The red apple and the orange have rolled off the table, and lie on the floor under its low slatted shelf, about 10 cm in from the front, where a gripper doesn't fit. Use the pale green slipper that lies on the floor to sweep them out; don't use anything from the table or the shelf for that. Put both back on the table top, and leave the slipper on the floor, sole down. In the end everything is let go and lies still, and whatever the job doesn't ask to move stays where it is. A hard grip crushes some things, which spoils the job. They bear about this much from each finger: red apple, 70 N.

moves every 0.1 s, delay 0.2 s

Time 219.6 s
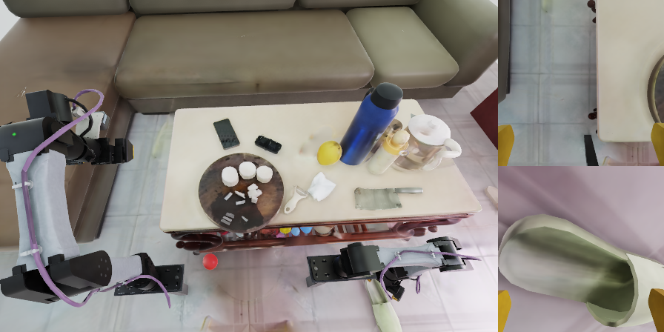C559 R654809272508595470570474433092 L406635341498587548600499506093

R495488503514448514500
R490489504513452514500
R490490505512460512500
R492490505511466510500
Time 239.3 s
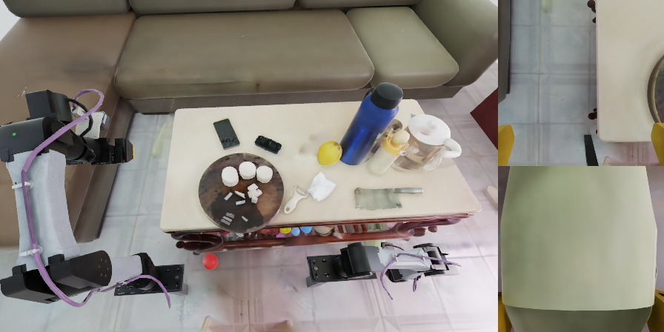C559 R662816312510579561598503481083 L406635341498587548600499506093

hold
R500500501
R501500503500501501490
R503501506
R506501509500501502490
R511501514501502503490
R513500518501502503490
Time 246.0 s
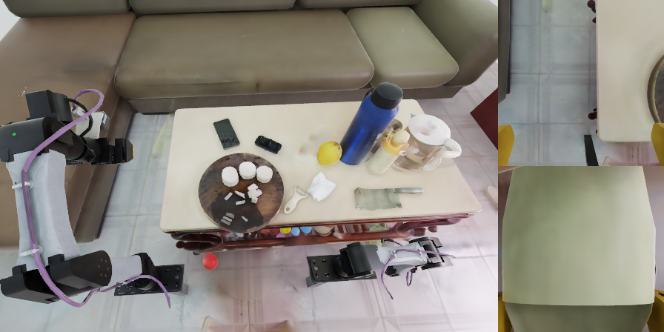C559 R667816316522579557596493472082 L406635341498587548600499506093

R512494505498493496490
R515494501497496492490
R516493500498499490490
R517494499498500489490
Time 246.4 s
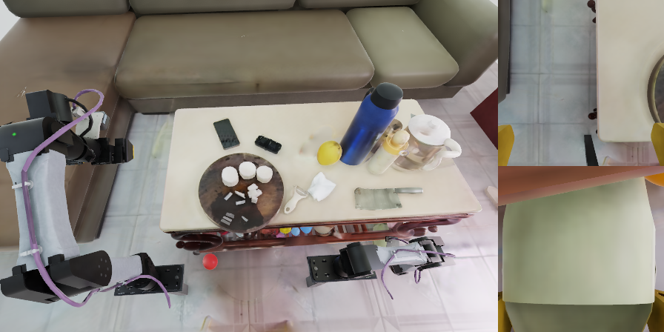C559 R673815318522579558597488479082 L406635341498587548600499506093

R509497498501503496490
R505499498503506501490
R501501498507510507490
R497502499511513511490
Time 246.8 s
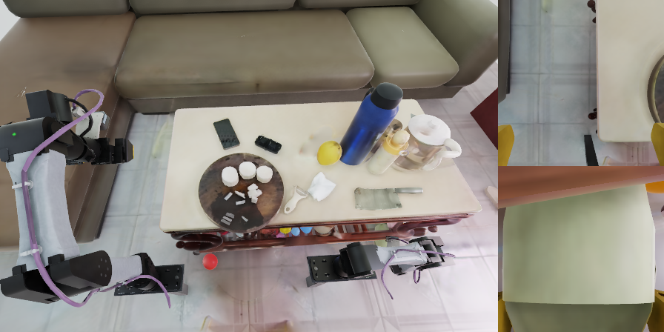C559 R675814318526577557596482480082 L406635341498587548600499506093

R496502499512515514490
R497501498513515515490
R499499498513514514490
R501498499513514514490
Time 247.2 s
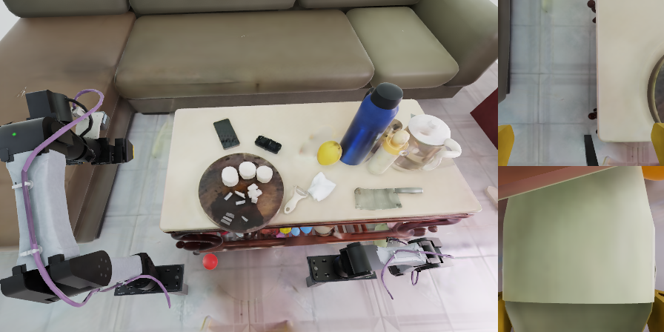C559 R672816318525576560595494469082 L406635341498587548600499506093

R502498498511512513490
R504498497509511511490
R505498493505510507490
R505499490500509503490
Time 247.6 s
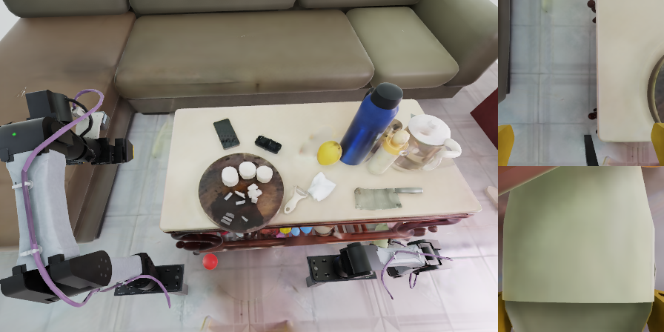C559 R670816318523573564591507460082 L406635341498587548600499506093

R503499485495510499490
R501498481490510495490
R502495480488510492490
R510488482489509488490
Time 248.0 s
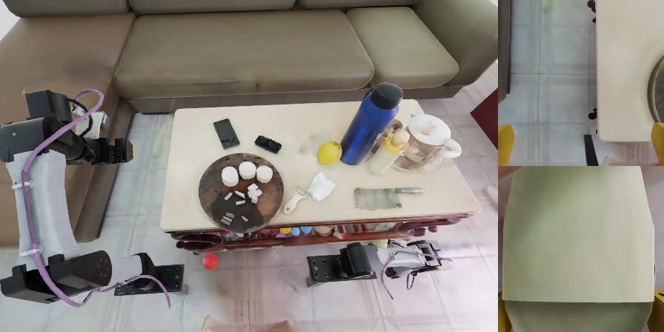C559 R666817317523574564588512454082 L406635341498587548600499506093

R513486487491509490490
R512486491493509492490
R512488495496510495490
R513488498498510496490
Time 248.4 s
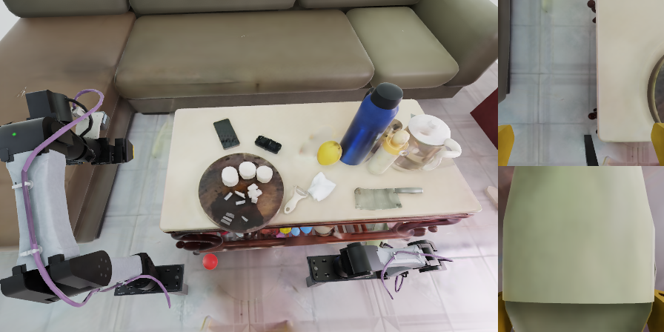C559 R659817313530577556585505447082 L406635341498587548600499506093

R513489501500509498490
R514489501500508498490
R513490501501507498490
R512490501501507498490
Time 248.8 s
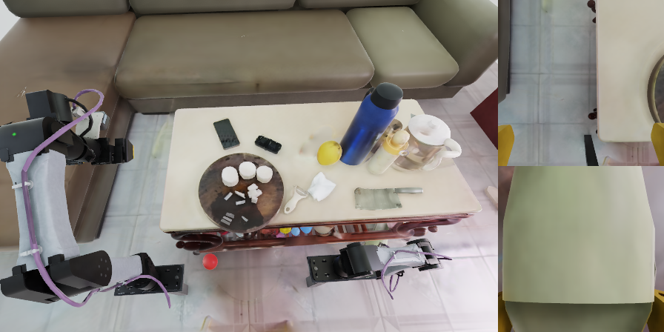C559 R657817312534578553581504442082 L406635341498587548600499506093

R510490501502507498490
R508491501502507498490
R508492502502506498490
R510493502501504498490
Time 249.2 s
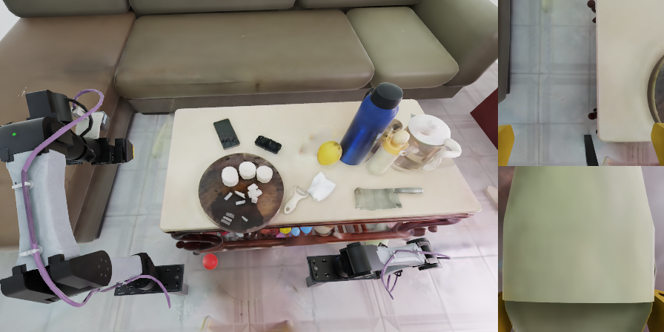C559 R655816312536578552577507436082 L406635341498587548600499506093

R511494502500503498490
R511495501499502497490
R511495500499501497490
R511495500499501497490
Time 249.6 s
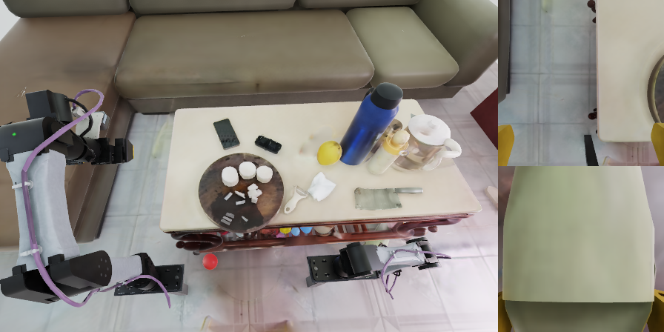C559 R655815312537577552575509434082 L406635341498587548600499506093

R510495500
R510495500
R510495500
R509496500
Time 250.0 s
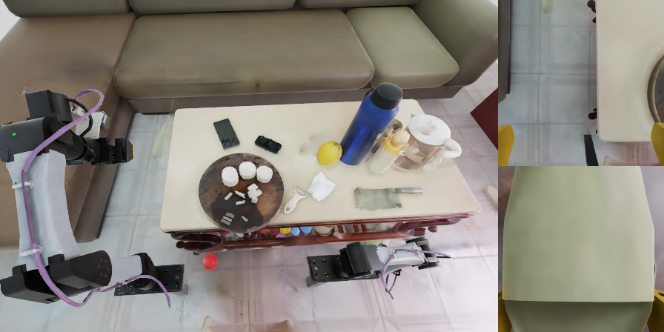C559 R655815312538577552574508434082 L406635341498587548600499506093

R509496500
R509496500
R508496500
R507496500
R505497500
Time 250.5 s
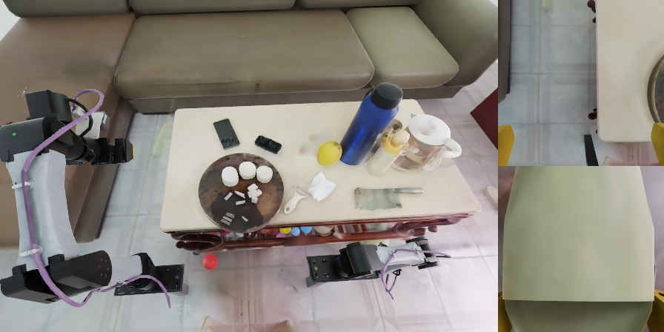C559 R655815312538577551574507433082 L406635341498587548600499506093

R504498500
R502498500
hold
hold
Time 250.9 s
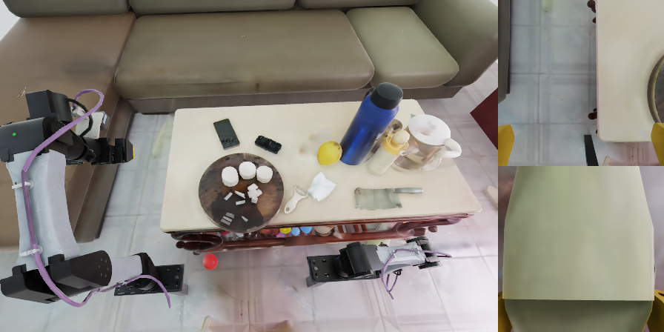C559 R656815312539577551574507433082 L406635341498587548600499506093

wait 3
R496500500500497499490
R492500499499493498490
R483500495499488497490
R474500492498484496490
R463500485498482497490
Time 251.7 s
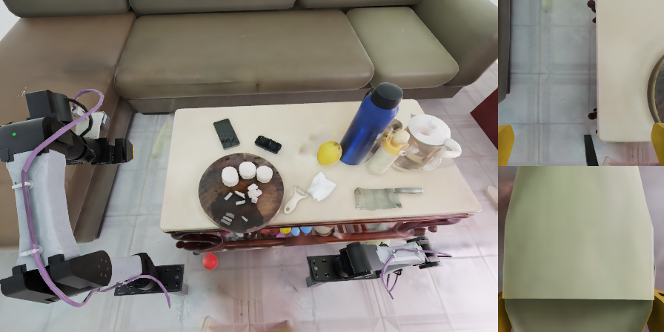C559 R656814312539577551575505434082 L406635341498587548600499506093

R455502481498481498490
R455503476499483499490
R457503473499485499490
R458504467499490503490
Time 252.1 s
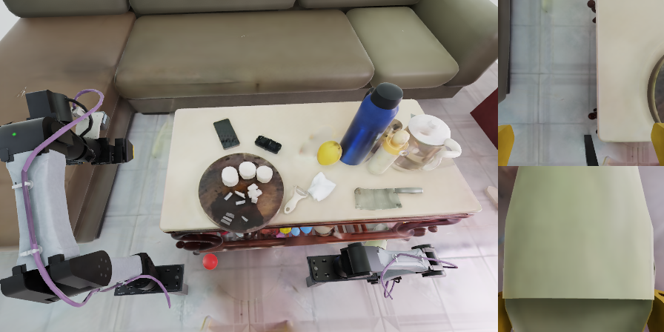C559 R651813304538577551581499441082 L406635341498587548600499506093

R454505464499494507490
R457492471497496512490
R461478479495496515490
R469463485490496517490
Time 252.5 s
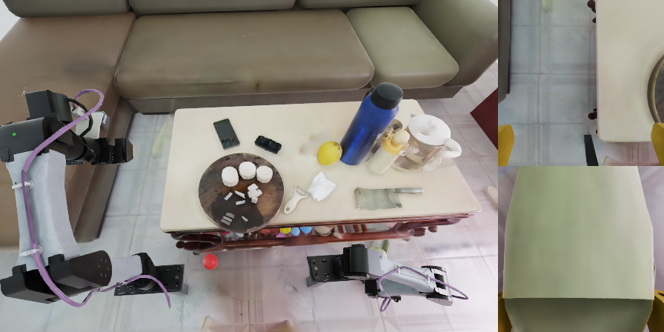C559 R647812288541579546581492441082 L406635341498587548600499506093

R475456485486496518490
R475450482483498519490
R473446482481499520490
R468442489482498520490
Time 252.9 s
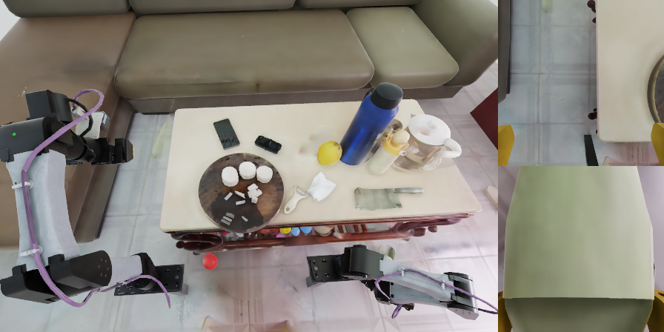C559 R648796279537587533580488441082 L406635341498587548600499506093

R465439494483497521490
R462439500485497520490
R461440504486497519490
R458444507488497518490
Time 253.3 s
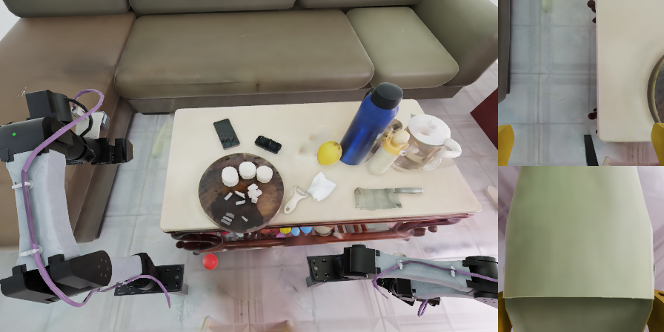C559 R651771272534593513580478444082 L406635341498587548600499506093

R455447508489497519490
R452450508490497519490
R452451508489497518490
R449452508489496517490
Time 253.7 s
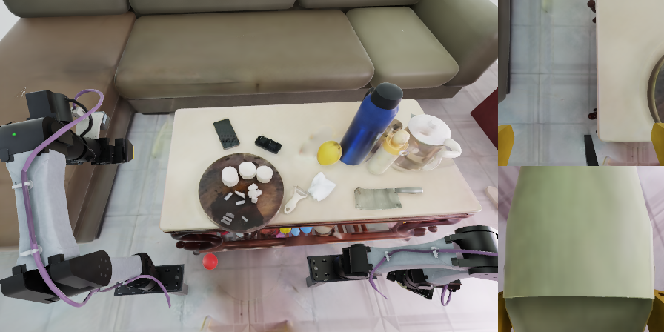C559 R650748273535594501581470450082 L406635341498587548600499506093

R446454507489496517490
R443454504488496516490
R441454503487495516490
R439452502486494515490
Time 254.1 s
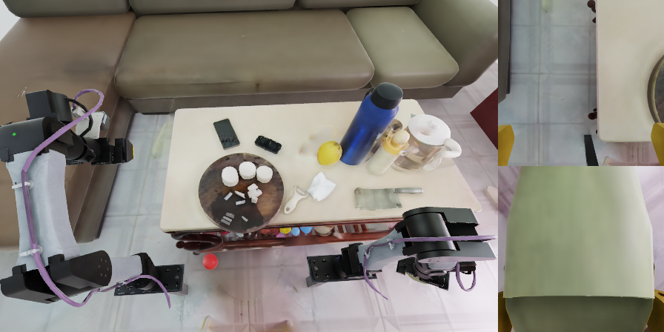C559 R648721276541591492581459458082 L406635341498587548600499506093

R439450501486494514490
R441444500486493511490
R445437499486492507490
R443436500487490505490
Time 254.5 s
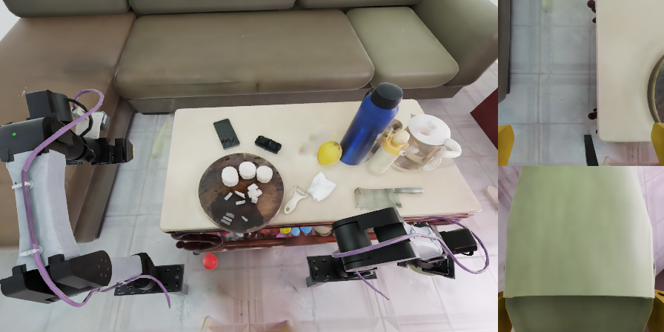C559 R640702279547587486581451467082 L406635341498587548600499506093

R440439499487489505490
R438444505490483505490
R439447509492479505490
R443459514495473507490
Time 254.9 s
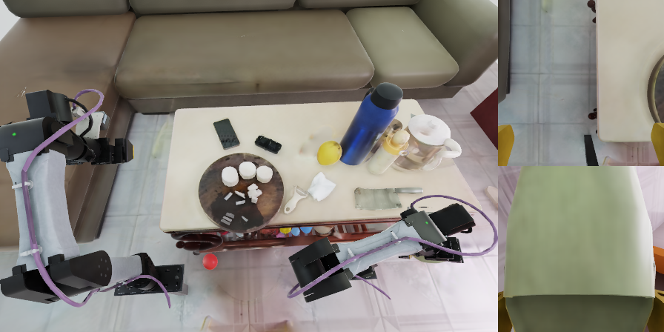C559 R630676283560579488577439481082 L406635341498587548600499506093

R448469516496470508490
R453484516495469510490
R457490517496468509490
R464494512496472508490
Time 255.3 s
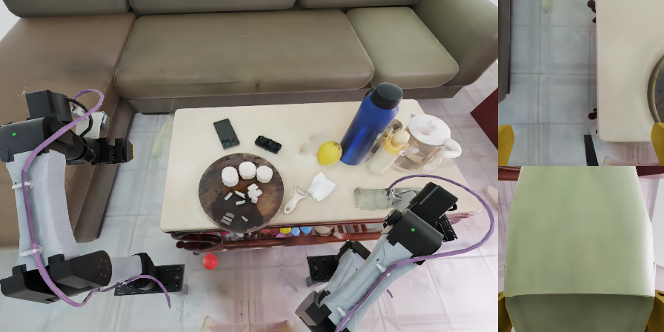C559 R613655294565574516574433508082 L406635341498587548600499506093

R470495507496476507490
R478497503495481505490
R480499502496483504490
R484501501495486504490
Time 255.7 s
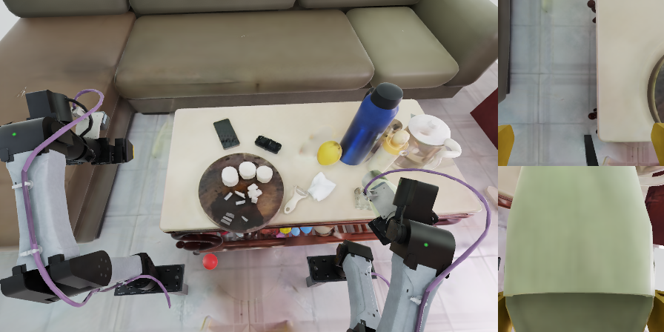C559 R602652302552576539571436531082 L406635341498587548600499506093

R487501498495490503490
R493501495494495503490
R496501493494497502490
R498500493494499501490
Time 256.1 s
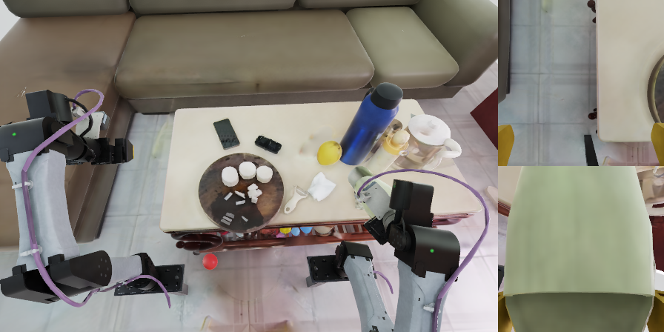C559 R597652305542577548566438542082 L406635341498587548600499506093

R498500493494498500490
R497500495494497500490
R498500494494498500490
R500500493494500500490
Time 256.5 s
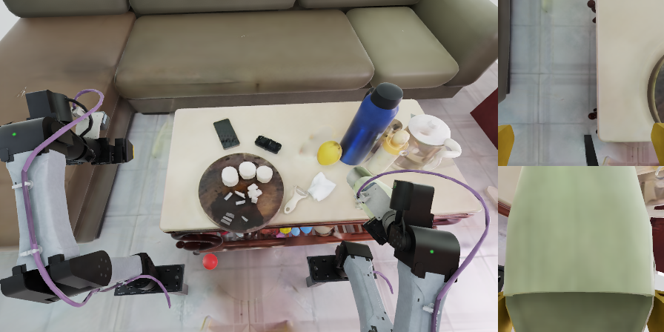C559 R597652305542577548567438541082 L406635341498587548600499506093

R502502495494502500490
R502503497495501500490
R502502499497501499490
hold
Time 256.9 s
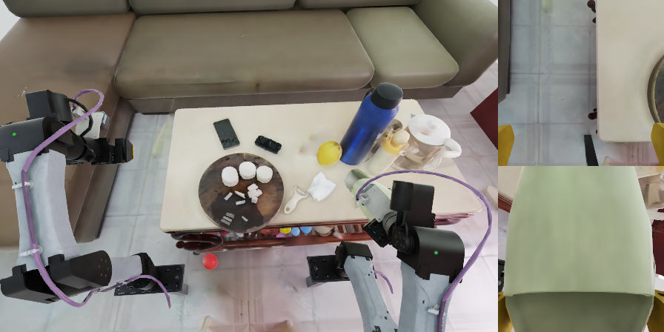C559 R595652303540579546566440545082 L406635341498587548600499506093

hold
hold
hold
hold
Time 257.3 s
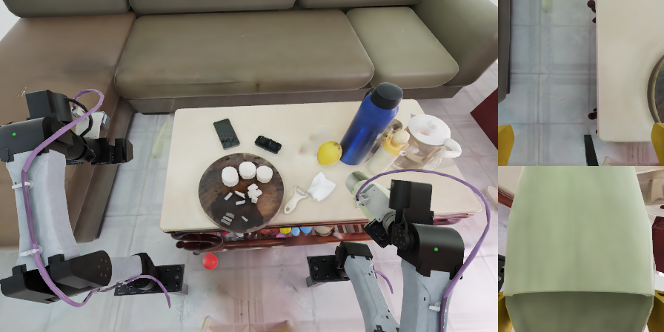C559 R596652303541580545566440546082 L406635341498587548600499506093

hold
hold
hold
hold
